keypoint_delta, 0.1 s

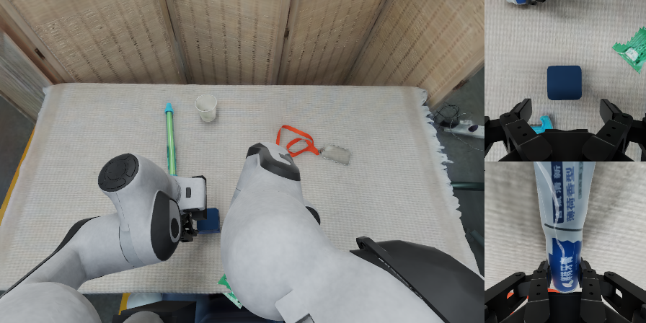R 82 813 240, -11 89 44, -97 -1 -22, 30. L -124 716 158, 20 98 1, 6 0 -100, 85. Camera 846, 0 92 40, 100 0 0

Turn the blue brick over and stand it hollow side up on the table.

R501506498534500503476502493 L501497500501500495501501504
